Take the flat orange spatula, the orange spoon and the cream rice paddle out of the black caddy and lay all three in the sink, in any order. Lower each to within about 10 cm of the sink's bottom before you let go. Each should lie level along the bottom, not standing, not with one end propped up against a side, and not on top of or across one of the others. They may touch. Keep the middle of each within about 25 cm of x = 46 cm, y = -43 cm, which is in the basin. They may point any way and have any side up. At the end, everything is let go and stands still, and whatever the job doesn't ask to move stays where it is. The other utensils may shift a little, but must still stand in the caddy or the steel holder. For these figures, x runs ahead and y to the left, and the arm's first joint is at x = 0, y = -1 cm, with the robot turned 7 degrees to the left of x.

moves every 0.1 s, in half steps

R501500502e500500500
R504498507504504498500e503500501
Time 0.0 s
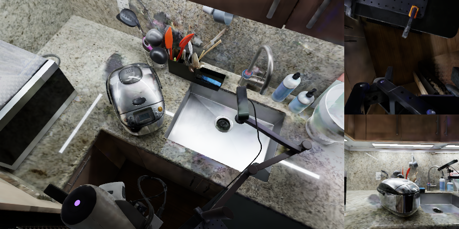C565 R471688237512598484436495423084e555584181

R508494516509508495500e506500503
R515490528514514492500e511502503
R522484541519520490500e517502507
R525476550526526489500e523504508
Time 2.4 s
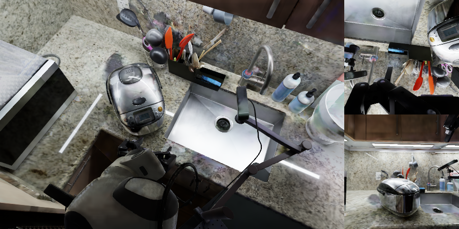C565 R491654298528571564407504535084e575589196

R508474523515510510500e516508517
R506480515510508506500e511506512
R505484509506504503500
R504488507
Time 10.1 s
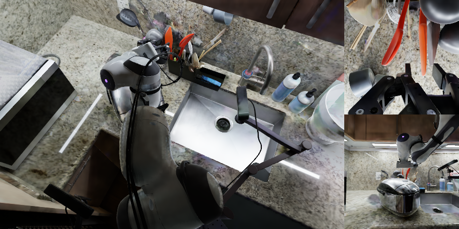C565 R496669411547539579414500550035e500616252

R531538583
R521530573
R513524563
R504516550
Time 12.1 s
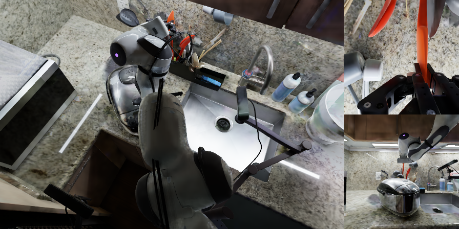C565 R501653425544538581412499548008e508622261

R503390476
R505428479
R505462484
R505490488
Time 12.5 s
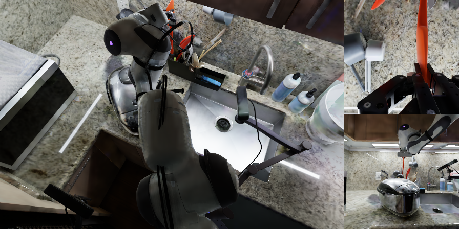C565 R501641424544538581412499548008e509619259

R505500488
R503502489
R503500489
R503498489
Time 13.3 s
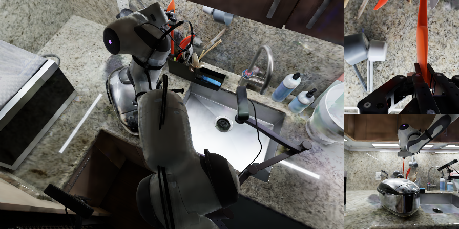C565 R502641423545539580413499549008e510618259

R500504496
R500504496
hold
hold
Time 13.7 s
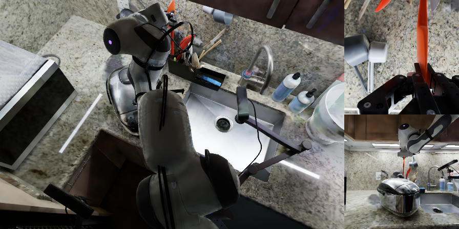C565 R502642422545540580413499549008e510618259

hold
hold
hold
hold
R507490474501498497492
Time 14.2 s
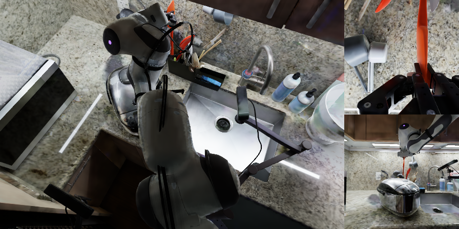C565 R502642422545540580413499549008e509617258

R509482445499496498492
R510480442
R515476426496492502492
R521476416494488501492
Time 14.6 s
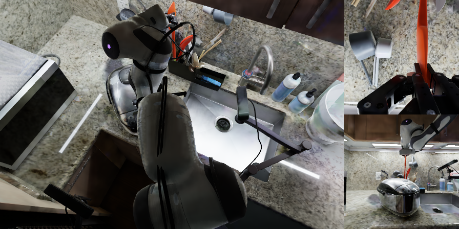C565 R503639416545540580412503548008e510610252

R525476407491486500492
R521484425493488504492
R521484421490486503492
R525482419487480500492
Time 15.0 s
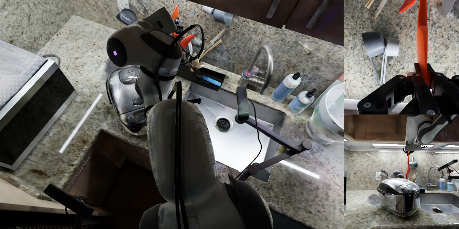C565 R506635404540543581410505542008e516598241

R530476412485476497492
R525478428487480498492
R527484422485478497492
R527492418482476496492
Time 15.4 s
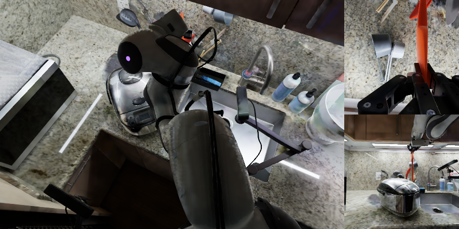C565 R511632393534549580406510533008e524590231

R531498413481472494492
R534508410480468497492
R537518408478466498492
R536524415479468500492
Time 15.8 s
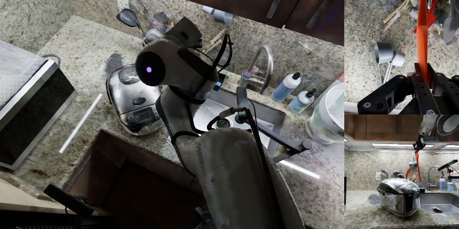C565 R515634381525556579403517518008e534584221

R539534420478468501492
R538544427478468501492
R537544437480470501492
R536552449479472500492
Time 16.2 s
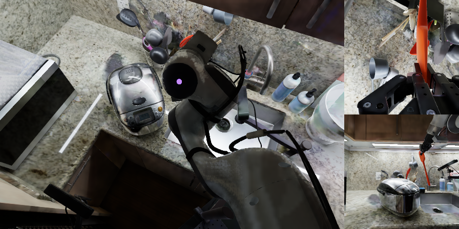C565 R520643370514566574402520501008e543582213

R537560458478472498492
R531554470480474497492
R525560482481476494492
R521566493481476494492
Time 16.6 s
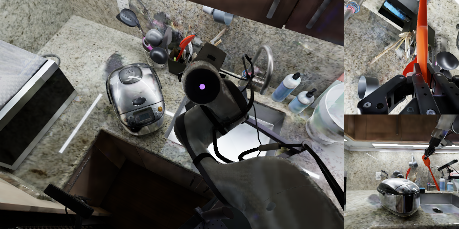C565 R525654362507575566404523485008e546582211

R519564501481478494492
R518568517482478492492
R520572530483480489492
R519578540483482484492
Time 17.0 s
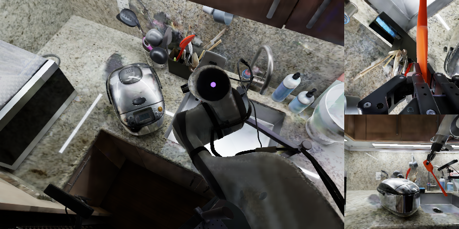C565 R526667359502583556407522470008e545582213

R518552542489490488492
R519552549490492485492
R523552556491490482492
R527562558488488482492
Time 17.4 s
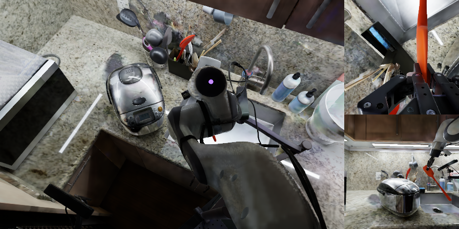C565 R526679359502588548412524460008e537584220

R527546558492492484492
R530550561490494481492
R530556561489494479492
R530568561486492478492
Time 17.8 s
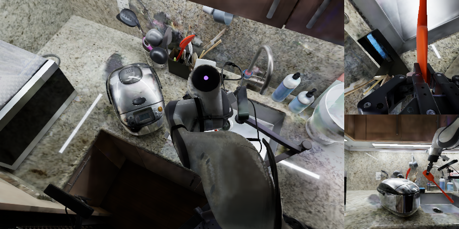C565 R529690362506591542416528452008e530587227

R527552558491494482492
R530558561491494482492
R530564561490494481492
R533574562489492479492
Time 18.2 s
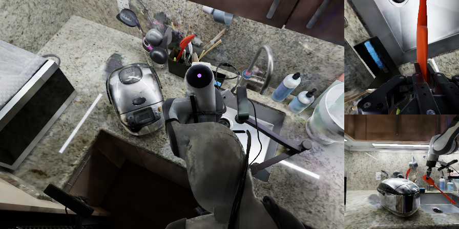C565 R531700364512593535422531446008e524592235

R527558560493496483492
R530562561492496481492
R532568560492494481492
R535576561490492478492
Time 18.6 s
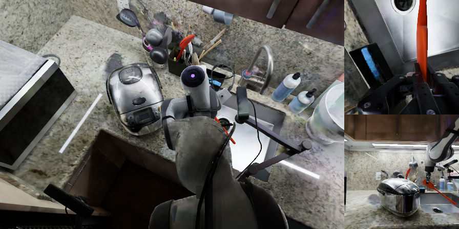C565 R534711366519593531427534441008e519597242

R531560558493494483492
R536566555494494480492
R540570554492494477492
R548578552491494475492
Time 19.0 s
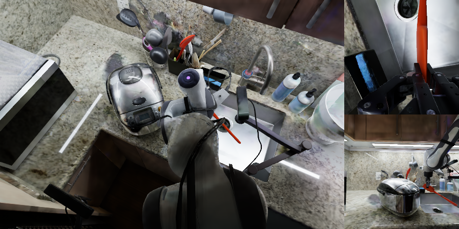C565 R537720368524593527432536436008e515603249

R540560549493494479492
R546564548495494478492
R551568545494492476492
R557576542493492474492
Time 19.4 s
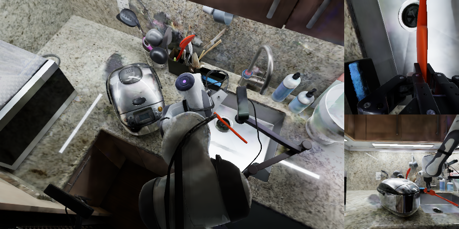C565 R543732369534591523439539431008e512612255

R547560541495494478492
R550564539497494477492
R554566537497494477492
R563572534498494474492
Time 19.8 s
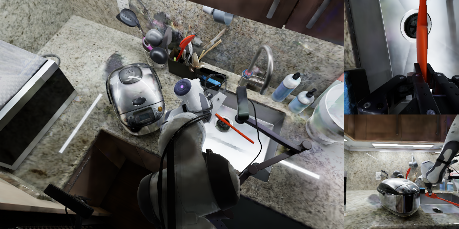C565 R547741369540589520445541427008e510618259

R555556536499496478492
R556562538501496477492
R555566539502496478492
R558578537503496476492
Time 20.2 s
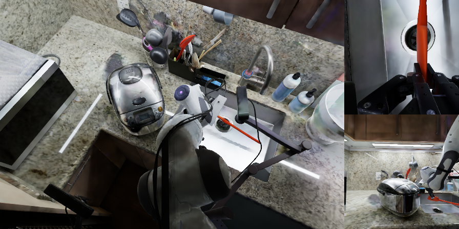C565 R555751368549586516452542422008e508627264

R549564537506496481492
R544566540507496483492
R537564539508498485492
R535560540507498487492
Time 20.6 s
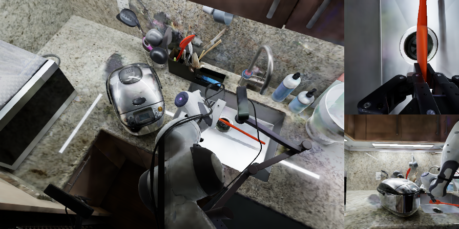C565 R559761367554583515457543420008e507635267

R531556540508498489492
R526544541509500491492
R521538539510500493492
R518534538511500494492
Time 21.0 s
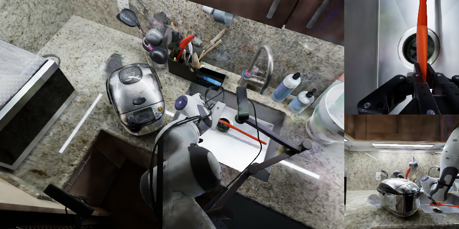C565 R562767368557581515460543419008e506641269

R515530537511500494492
R514528535510502497492
R514528535510502497492
R513528534510502497492
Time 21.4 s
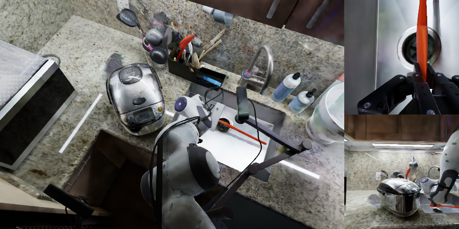C565 R562770368558580516460544419008e506644269

R513530534510502497492
R511526533510502497492
R510520531510500497492
R510516531509500500492
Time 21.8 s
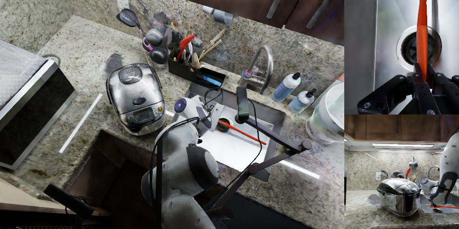C565 R562772368558580516461544419008e506646270

R510512531509502500492
R510510531509502500492
R509510529509502500492
R507512526507502501492
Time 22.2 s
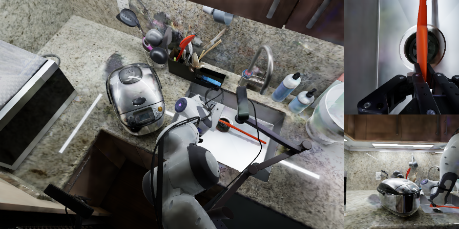C565 R563772370559579517461546420008e507647270

R503512519
R499508512
R498504505
hold
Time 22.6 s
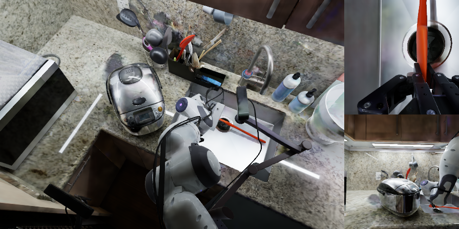C565 R564774372558579518460548422008e508650272

R496496497
R498496496
R500496496
R500496496
R500496496
R500496496
R500496496
R500496496
R500496496
R500496496
R500496496
R500496496
R499498494
R499498494
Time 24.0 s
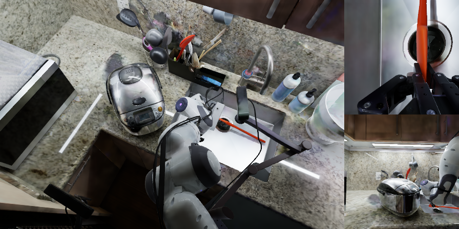C565 R564773373558579518460548422008e508649271

R500500496
hold
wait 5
R500510500
R500520500
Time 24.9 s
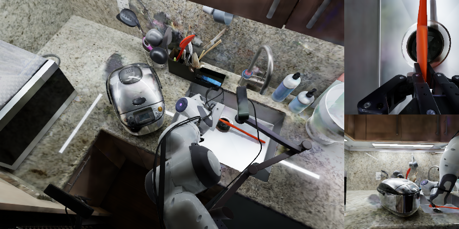C565 R564773372558579518460547422008e508649271

R500520500499498498516
R503518501501498497516
R505516504501500497516
R506516506502500499506
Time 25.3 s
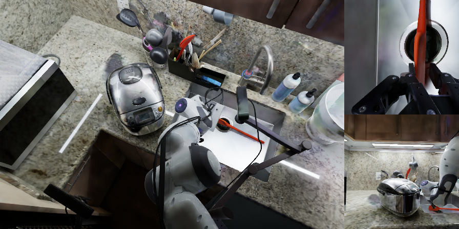C565 R563774371558579518460547421025e508649271

R497506490
R489496472
R480458475505502502500
R474416482509504504500
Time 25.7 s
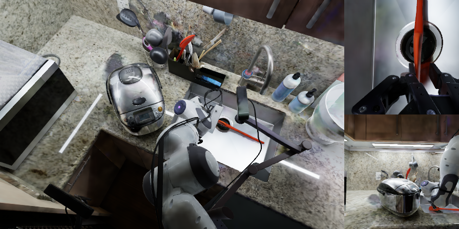C565 R561773369558579518461547421024e507647270

R459384504521512514500
R444368518531518524500
R434372526537524530500
R430382526538526534500
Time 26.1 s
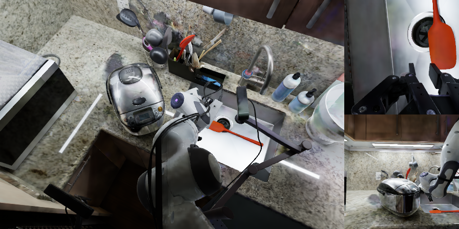C565 R554758373553581524453552429024e506635266

R426392528538526537509
R425398529539528538509
R423400530539528538512
R420398533539528540505
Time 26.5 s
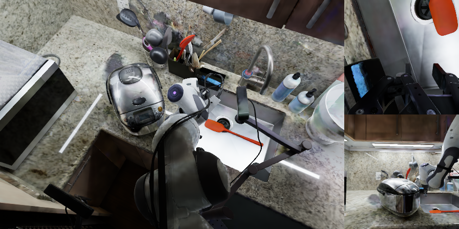C565 R544741379543584534437555446035e507624261

R421396535539528538500
R422392537540528537500
R425390538540528537500
R425390538540528537500
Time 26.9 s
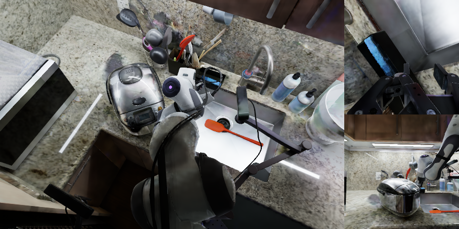C565 R530723386532582547420550467039e507616256

R428390538539528538500
R429390540539528538500
R429388542540528537500
R429388545539528536500
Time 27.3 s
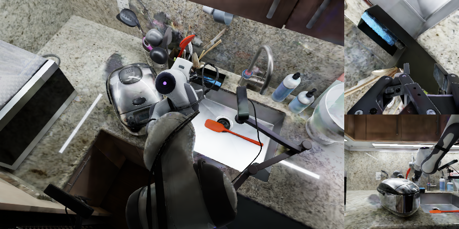C565 R518707392524577558409539486039e505611251

R427388546539528536500
R426386548539528536500
R425384551541528535500
R426382553541528535500
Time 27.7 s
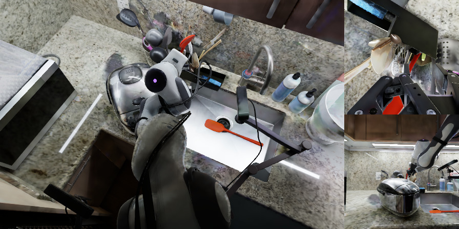C565 R507691397520570569403523504039e501610246

R424380554543526534500
R423382555543526534500
R424388561545526533500
R423394568544526531500
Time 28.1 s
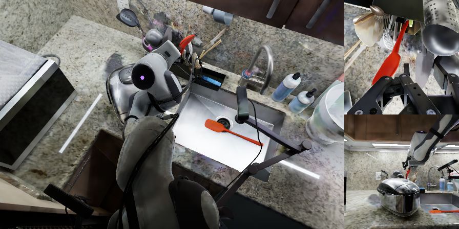C565 R497674402518560578402503520039e496610243

R442428569535520522500
R458458565527512513500
R476482558519508506500
R485492553515506503500
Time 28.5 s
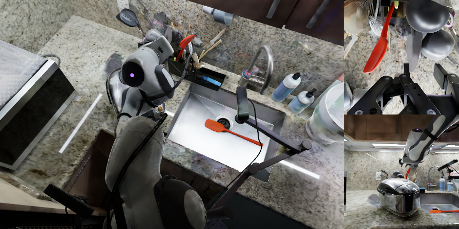C565 R492668408519554582404493526039e492615244

R488492550513504502500
R489490547511504503500
R485490544511502503500
R483492541508502502500
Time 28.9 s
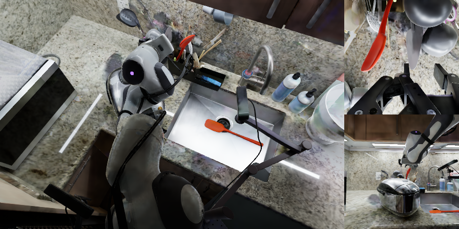C565 R492667412520551584404492528039e492618247

R483496532508502502500
R482498526505500502500
R482500521
R484498520
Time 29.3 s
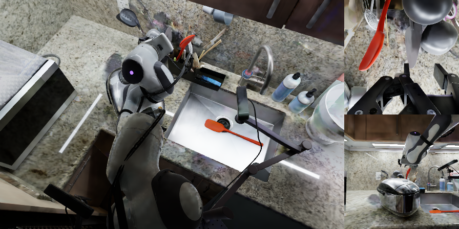C565 R492667413520550584404491528039e491620248

R484498517
R488500516
R490502512
R495500507
